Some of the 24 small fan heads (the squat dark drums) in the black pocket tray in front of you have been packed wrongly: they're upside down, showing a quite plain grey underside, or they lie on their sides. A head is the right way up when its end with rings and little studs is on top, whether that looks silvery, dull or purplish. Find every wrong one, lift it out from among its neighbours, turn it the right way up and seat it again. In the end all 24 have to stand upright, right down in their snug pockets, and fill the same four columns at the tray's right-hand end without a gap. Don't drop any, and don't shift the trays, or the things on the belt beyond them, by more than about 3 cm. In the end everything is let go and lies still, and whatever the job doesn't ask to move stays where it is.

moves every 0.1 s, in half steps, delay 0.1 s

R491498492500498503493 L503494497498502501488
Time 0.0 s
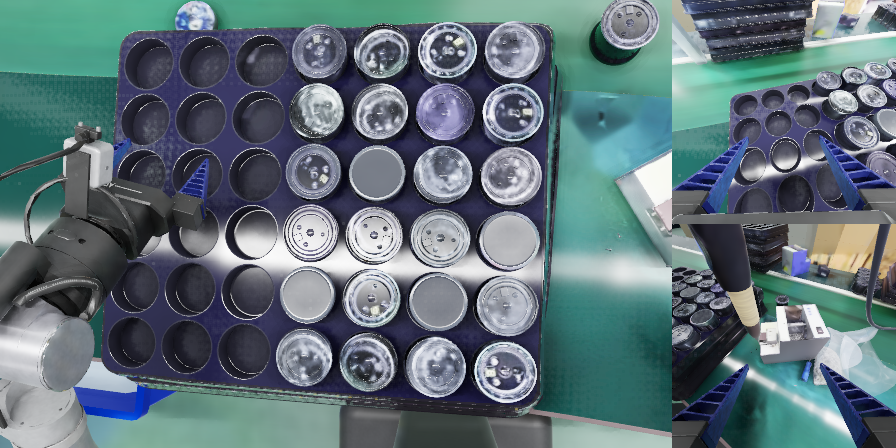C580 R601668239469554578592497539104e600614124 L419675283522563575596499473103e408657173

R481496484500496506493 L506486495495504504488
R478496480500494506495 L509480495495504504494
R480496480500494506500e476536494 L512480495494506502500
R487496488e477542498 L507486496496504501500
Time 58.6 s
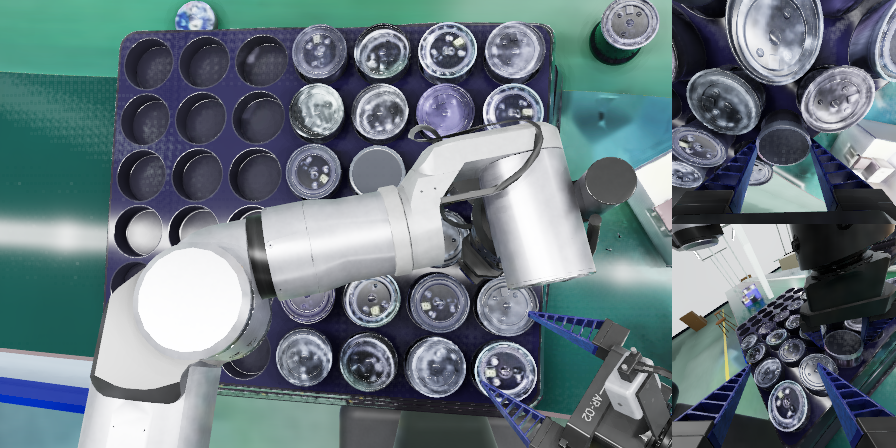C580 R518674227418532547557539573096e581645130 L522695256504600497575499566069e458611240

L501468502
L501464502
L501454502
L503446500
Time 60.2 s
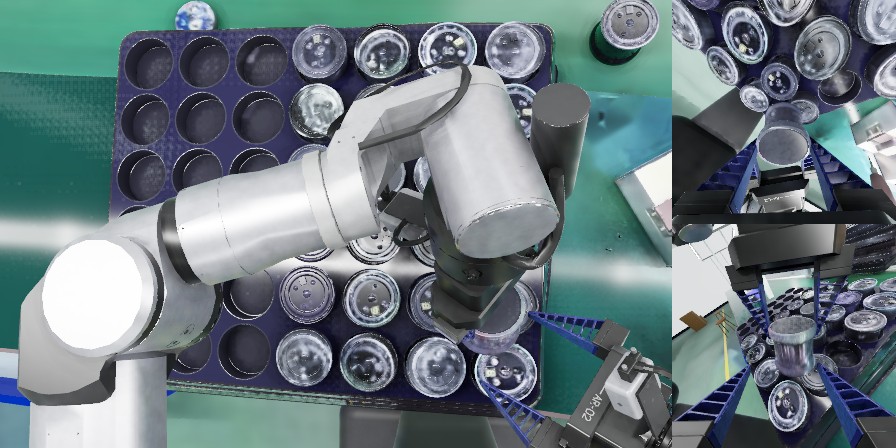C580 R518674227418532547557539573096e581645130 L514671236508591460561527575069e447604242

L519496473486492502490
L519498473486494499490
L513498478489496499490
L514496483492496499490
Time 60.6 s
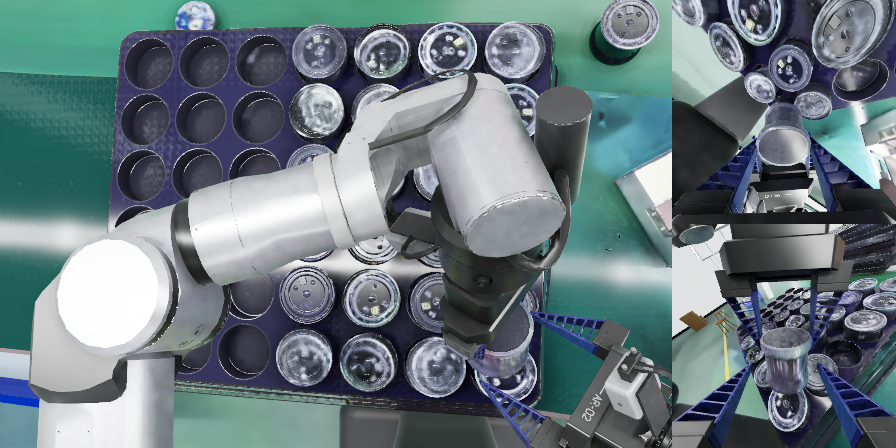C580 R518674227418532547557539573096e581645130 L516671230509587452557535574069e449606242

L509496489494496500490
L509496492
L512496495e508486501
L515496493e511484501
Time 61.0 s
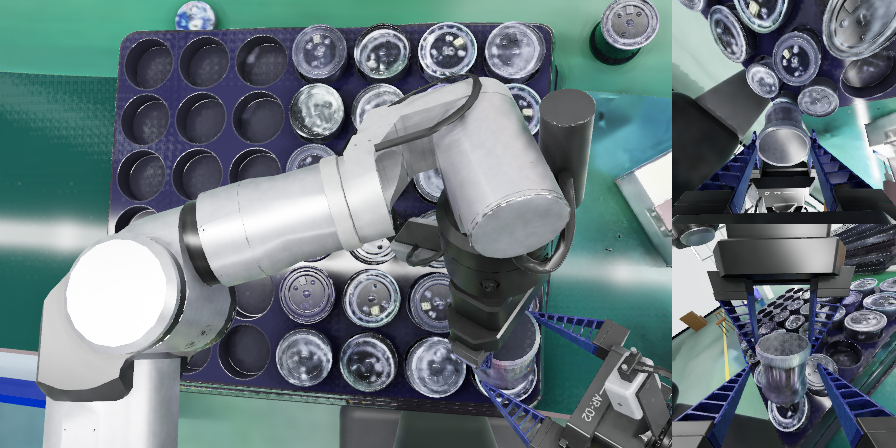C580 R518674227418532547557539573096e581645130 L518670228510586450556537574069e450606242

L510496497
L512496495
L512496495
L509496498
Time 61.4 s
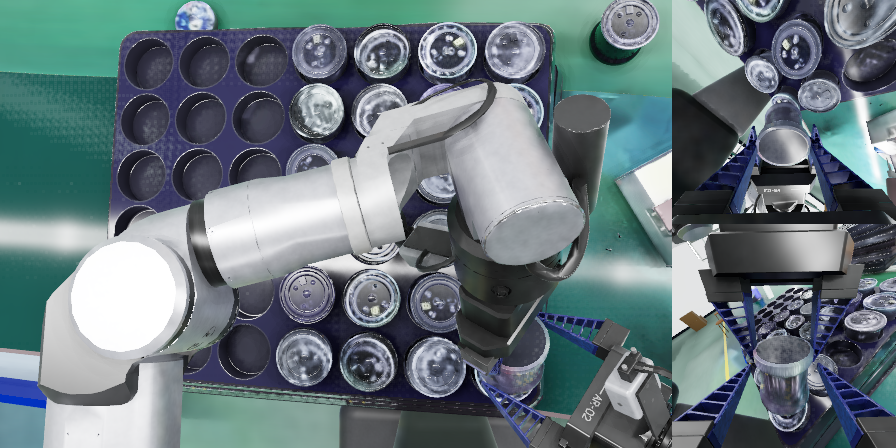C580 R518674227418532547557539573096e581645130 L520670227510586450556537574069e451605242

L504498499
hold
hold
R500500500500500500460
R500500500500500500460
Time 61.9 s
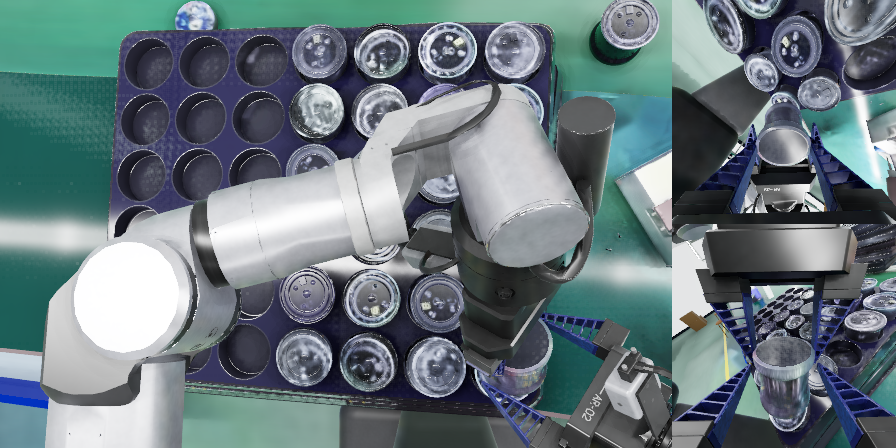C580 R518674227418532547557539573089e581645130 L521670227510586450556537574069e452605242

R500500500500500500469
R500500500500500500488
R500500500500500500489
R500500500500500500489
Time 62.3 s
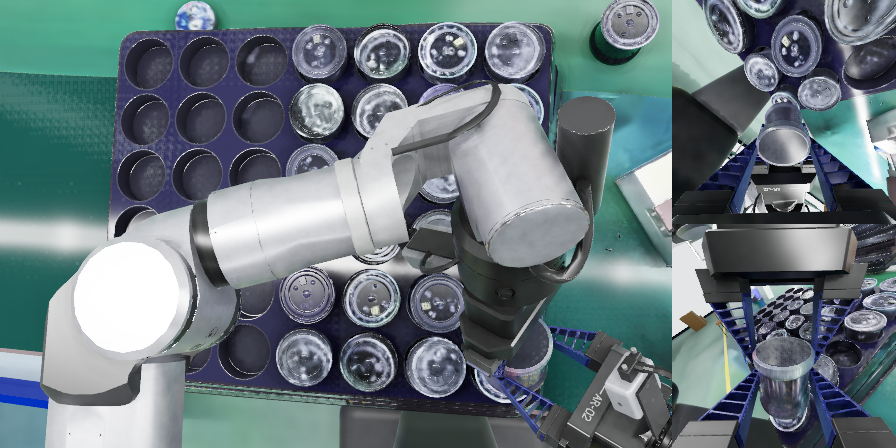C580 R518674227418532547557538573063e581645130 L521670227510586450556537574069e452605242

R500500500500500500489
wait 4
L500498500497500500519
L500498500497500500519
L497502503500500500513
L496502501
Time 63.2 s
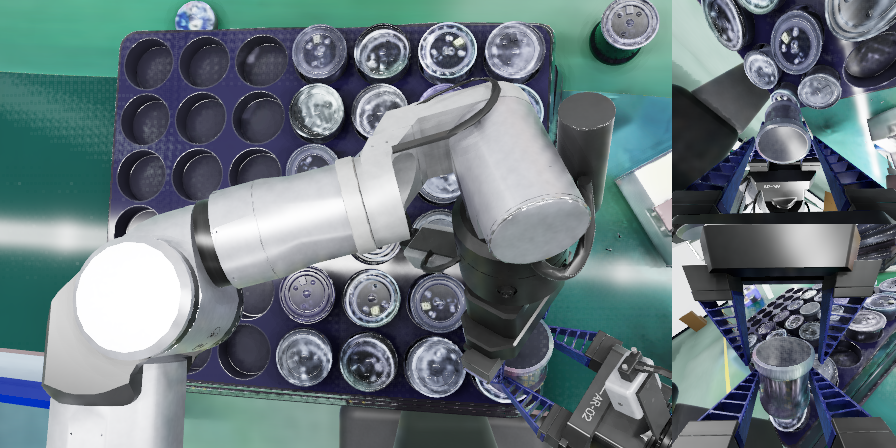C580 R518674227418532547557538573063e581645130 L521669227511585449556537574086e452605242

hold
hold
hold
L494464521
L490428537
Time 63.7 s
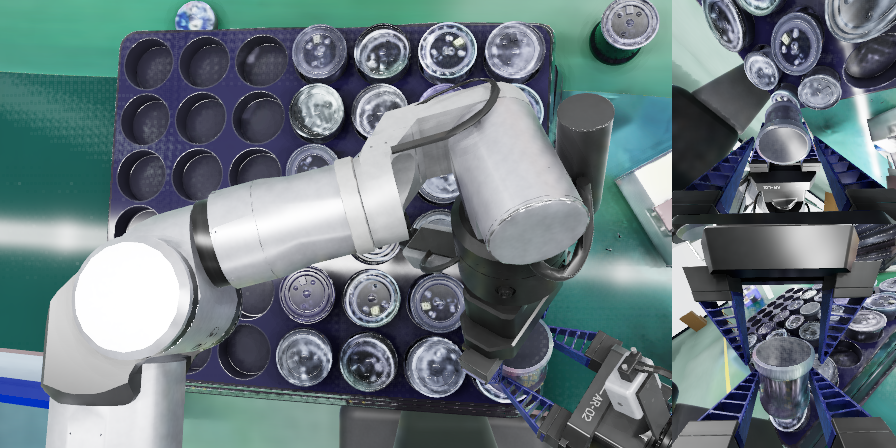C580 R518674227418532547557538573063e581645130 L521668227510585449556538574087e452604242

L499446530
L502484509
hold
hold
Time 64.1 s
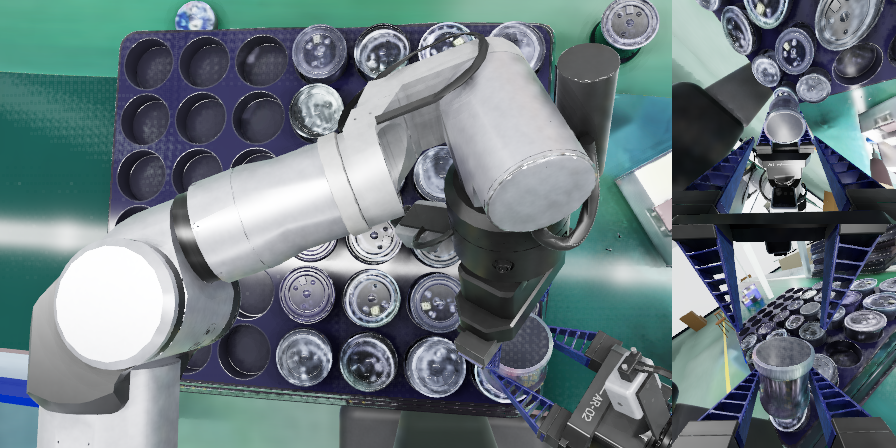C580 R518674227418532547557538573063e582645130 L520660232511585449555537574087e452600242

R500500500472510516490
R500500500443522532490 L502500499502500499500
R501500502427528541490
R503500500417532547490 L500500503504500499500
R503500500414534547490 L500500503506498498500e488484502
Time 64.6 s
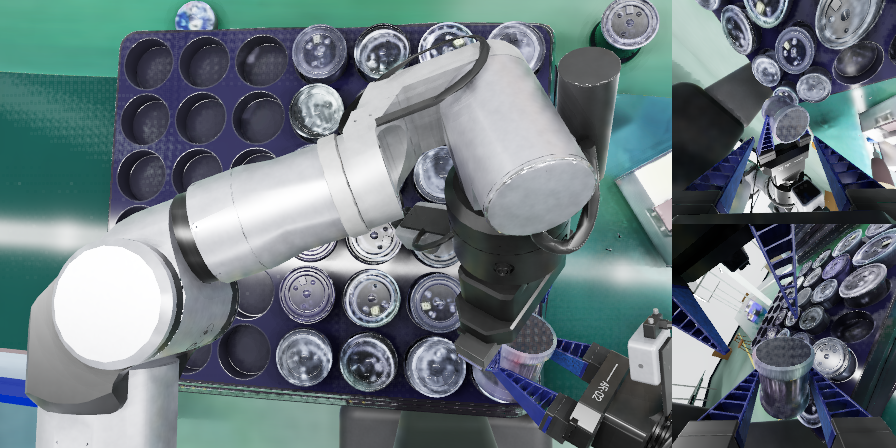C580 R517674226418532547551578536063e582645132 L520660231511586450556537574087e452599242

R501500502414534547490 L500500500505498496500e486482502
R501500502415534548490
R501500502415534548490 L500500500505500496500
R501502502413532549490 L501500502505500496500
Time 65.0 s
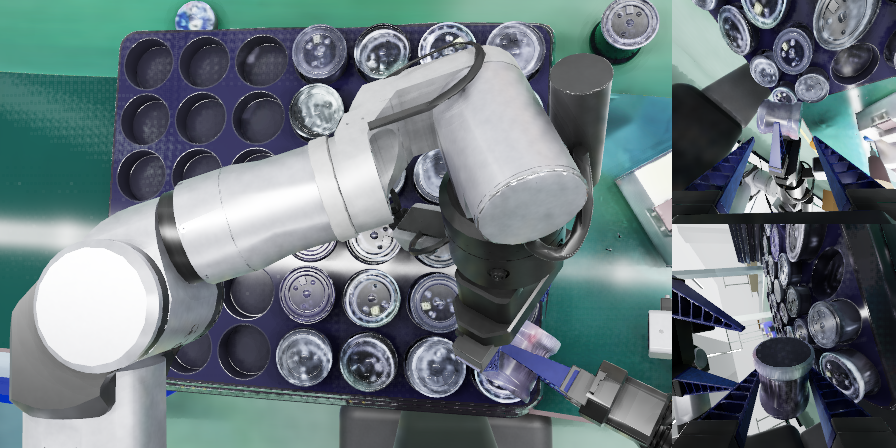C580 R517673226418533547518592466063e583645133 L520660231513587452556534576087e450598242

R502502499413532549490 L500500500505500496500
R503502500414534547490 L502500499505498496500
R502502499414534547490e515482490
R500500500413534549490e518480490 L502500499505500496500
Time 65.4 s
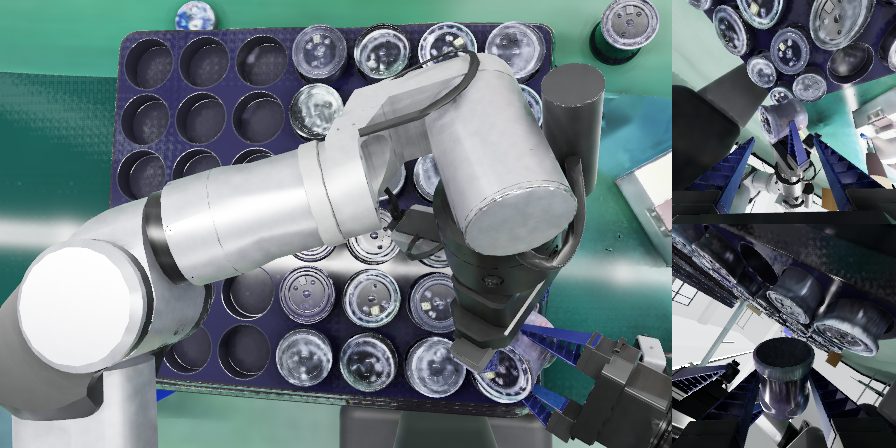C580 R517673227418533546474550417063e584644132 L520660232514588454556531577087e448597243

R500502497412534548490 L501500502505498496500
R500502497423528542490 L500500500503498497500
R499498498434524537490 L500500500503500497500
R499498498464514520490
